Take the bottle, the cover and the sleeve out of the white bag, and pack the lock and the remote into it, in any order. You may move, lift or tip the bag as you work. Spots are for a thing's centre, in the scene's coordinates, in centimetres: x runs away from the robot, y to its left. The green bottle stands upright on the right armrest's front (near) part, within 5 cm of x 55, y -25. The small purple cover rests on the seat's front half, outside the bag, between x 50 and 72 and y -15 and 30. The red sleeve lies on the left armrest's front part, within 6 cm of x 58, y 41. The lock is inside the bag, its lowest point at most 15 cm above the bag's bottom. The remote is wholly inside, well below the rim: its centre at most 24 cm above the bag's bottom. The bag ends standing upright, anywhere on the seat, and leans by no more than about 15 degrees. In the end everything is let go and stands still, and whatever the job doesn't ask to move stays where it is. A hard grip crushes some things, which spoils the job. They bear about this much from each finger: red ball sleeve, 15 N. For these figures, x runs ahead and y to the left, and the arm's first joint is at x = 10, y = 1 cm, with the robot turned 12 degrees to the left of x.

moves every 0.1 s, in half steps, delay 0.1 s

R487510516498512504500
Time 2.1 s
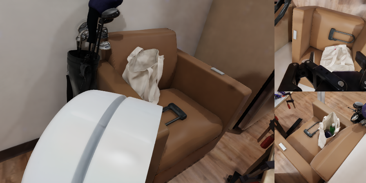C537 R604502380507595529430526434088e694447287

R476518530494524508500
R455534558490546515500
R439546581486562520500
R424552596482572522495
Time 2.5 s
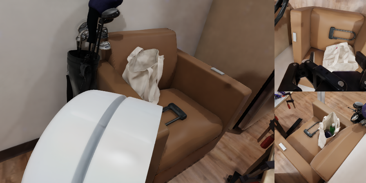C537 R601506385506596526418520446088e688444291

R416554603480576521495
R411554605479578523494
R407552603479580523500
R407550603479580523500
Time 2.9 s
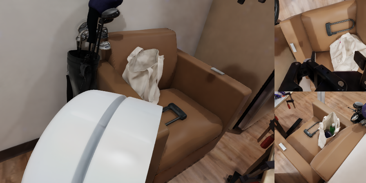C537 R591515399502599516402505480082e674438304

R408548601479580523500
R408550601479578523500
R411552601481578524500
R412556599480578526494
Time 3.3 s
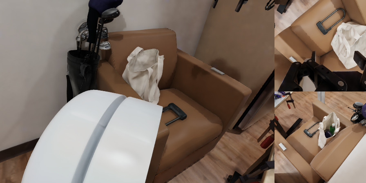C537 R579523414495600508402494519082e663437321

R411558596480580526494
R412564594479580523494
R410568593480580521500
R410578593479580519500
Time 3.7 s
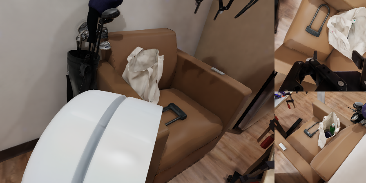C537 R568533427486599504418486556074e654440337

R408584592479580519500
R408592592478582516500
R409598591478582516500
R409602591478582516500
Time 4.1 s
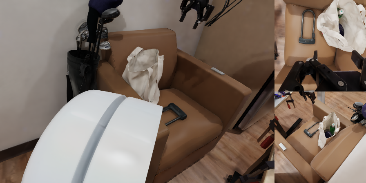C537 R557547439479598503448487584074e646447352

R406604587478582516500
R406606587479582514495
R405606586479582514495
R415592578482570513495
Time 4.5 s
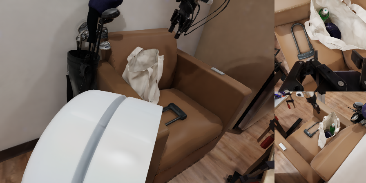C537 R546563450473596503487493599069e637458364

R425578568486560511500
R448546550489540508500
R466520532493524505500
R477500520496514504500
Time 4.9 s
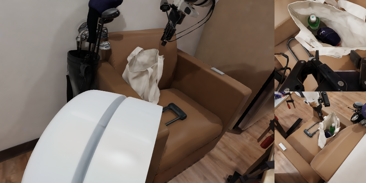C537 R539574457470595504510499600069e630468371

R485492512498508504500
R490492506497506501500
R492496503
R496500500
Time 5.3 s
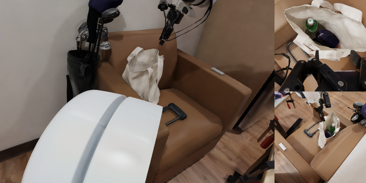C537 R537572459469595505512499599069e629469371

R498502499
hold
hold
hold
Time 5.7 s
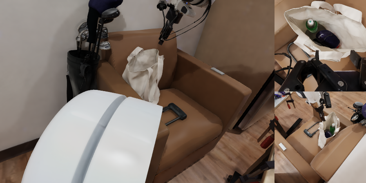C537 R537573459470595504513500599069e628470371

hold
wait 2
R483520494499502502500
R468540488498506504500
R449560485497508505500
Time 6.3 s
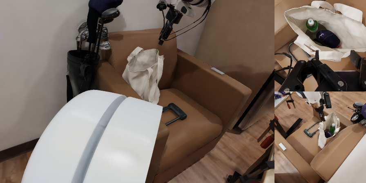C537 R536574458470595503514502599069e627472372

R437574488499510506500
R430580492501512507500
R445562499503510508500
R445558501503510508500
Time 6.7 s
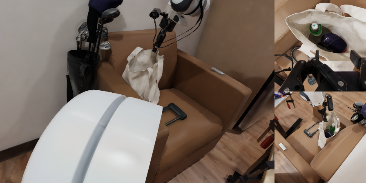C537 R527585454468595502518504598069e622478373

R445558503501512507500
R439562501501514507500
R449552503501510507500
R449560503503510508500
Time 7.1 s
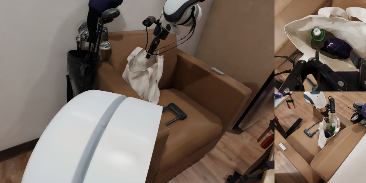C537 R520594452466594502523506597069e618485374

R449566503503510508500
R447574502503512508500
R448584501504510506500
R453590501504506504500
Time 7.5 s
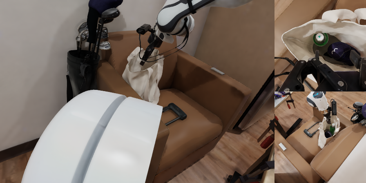C537 R514604449465594502527508596069e614494374

R463574506504504504500
R467576508504504504500
R470578507504504504500
R473566509504504504500
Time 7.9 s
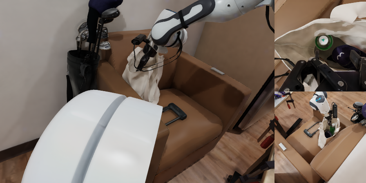C537 R510616447465594502528509596069e610505374

R470562503506502505500
R465558498504502504500
R463554493504502504500
R466550492505502503500
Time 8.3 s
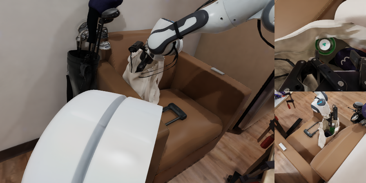C537 R507625446464593503528508596069e608514373

R472542493
R479538496
R487534500
R492532503
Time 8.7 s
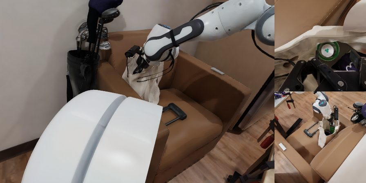C537 R503629444463593504528507596069e607521372

R498526504
R501526503
R501526503
R500528500
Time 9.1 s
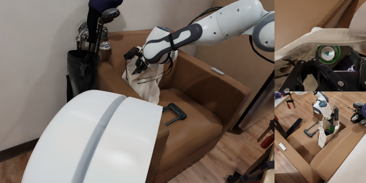C537 R502632444463593504529507596069e607525371

R501532498
R503528499
R503522499
R504518497501500498460
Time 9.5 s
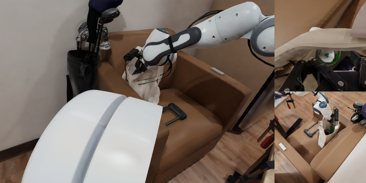C537 R501634444462593505529507596069e607528370

R504514497501500498460
R504512497501500498460
R505512498501500498460
R508512502501500498460
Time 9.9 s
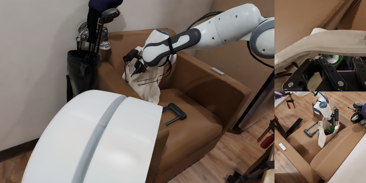C537 R501634443462593505529507596039e607529370

R511510505501500498461
R509510505501500498461
R510510503501500498462
R510510503
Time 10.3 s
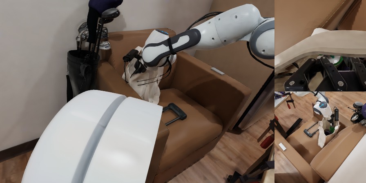C537 R501634444462593505529507596039e607529370

R510510503
R510510503
R510510503
R510510503
R510510503
R510510503
R510510503
R510510503
R510510503
R510510503
R510510503
R516492508
R524474514
R533452523
R544430529
R550402534
R552374535
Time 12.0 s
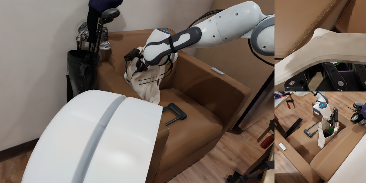C537 R505633447464593505530507595039e608524372

R546338532
R544310524
R541294516
R544290507
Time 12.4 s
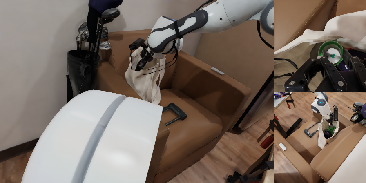C537 R509615453464593507531505595039e610509374

R542290497498494499490
R540294491498494499490
R534296486
R529298483
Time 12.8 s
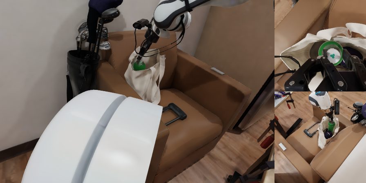C537 R512590455465593506530505595039e614491372

R527298482
R526300484
R526300484
R528302485
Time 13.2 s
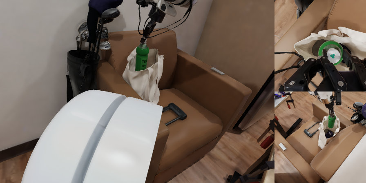C537 R514566455465594505529506596039e618479369

R554320482498488504490
R578338483499476502490
R618378484501456503490
R647412480500442504490
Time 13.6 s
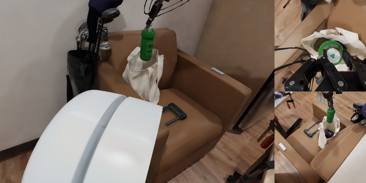C537 R522546455466594501521506598039e624469367

R662442472498432508490
R665456462498426508490
R659462455497422510490
R653464450499420511490
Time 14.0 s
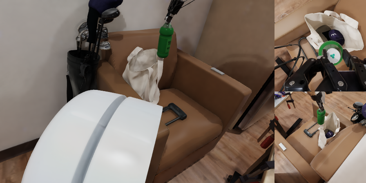C537 R547544456470595488488508599039e635461367

R647464449499418511490
R644466450501418512490
R643468452501418512490
R646470455501418512490
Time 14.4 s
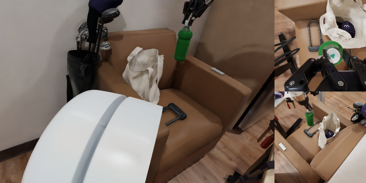C537 R570545453475593474451511586039e644457368

R649472459502418510490
R652472461503418508490
R651474462504418506490
R651474462504416506490
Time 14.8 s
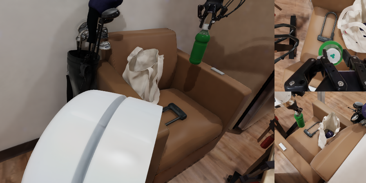C537 R593547450486592465421511561039e650455368

R651474462504416506490
R651476462503416508490
R650480464503418508490
R650484466504418506490
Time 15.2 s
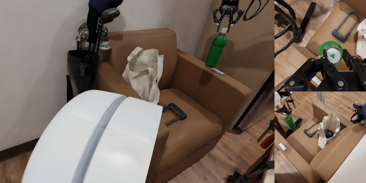C537 R616549448499592461404510525039e654453366

R649492468504422506490
R649500468504428506490
R646512473504438506490
R646524478505444507490
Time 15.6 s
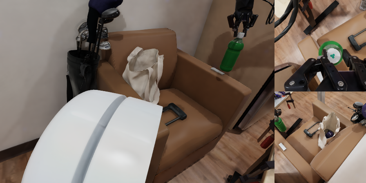C537 R639553446512591461401509492039e659450364

R643534483506448505490
R641542484506448505490
R613542485506456505490
R586542485506464505490
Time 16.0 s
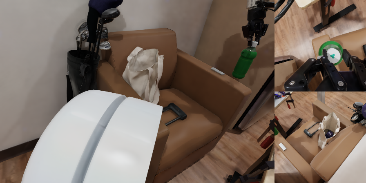C537 R661563446519591463405508471039e662449364

R547536488506474505490
R518532491507480504490
R502524496507484504490
R497518501507486504490
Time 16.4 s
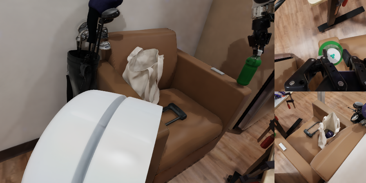C537 R667572444521591465407508465039e664450364

R496504503507488504490
R496496503507488504490
R496496503507490504490
R496496503507490504490
R496496503507490504532
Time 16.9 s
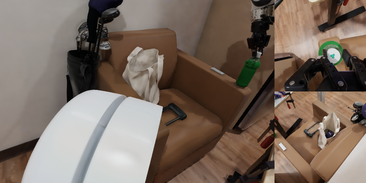C537 R667573444521591465407508465039e664450365

R496496503507490504532
R496496500505490503532
R496494494503494504524
R497492492501496503514
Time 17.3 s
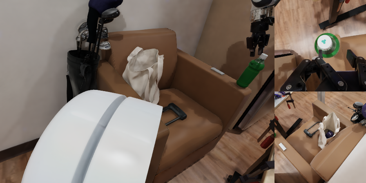C537 R666573445521592468408508461065e664450364

R501492494501498503505
R503494495
R504498497
hold
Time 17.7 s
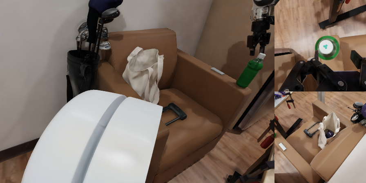C537 R666572444521593469409507460071e664449363

hold
R499504502
R496502503
R498502504
R498502504
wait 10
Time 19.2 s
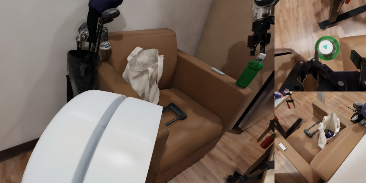C537 R667572444521593469409507460071e664449363

hold
hold
R499480497
R499462497
R496430496
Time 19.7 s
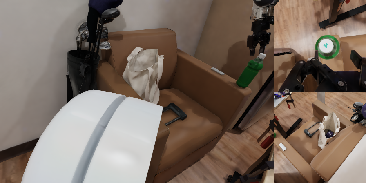C537 R666572445521593469409507460071e664448362

R489402490
R446412482
R403432475
R366470468
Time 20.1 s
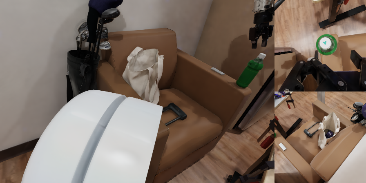C537 R662561446520593470409506460071e663447360

R351498467
R354524464
R362544466497504496500
R376568471500502500500
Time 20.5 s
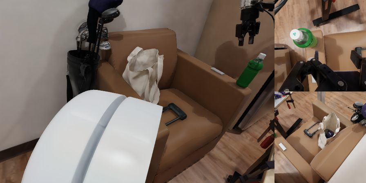C537 R639562441520593470409506458071e658447359

R384586477505500503500
R396602479508498506500
R405614474510496507500
R411618468512496508505
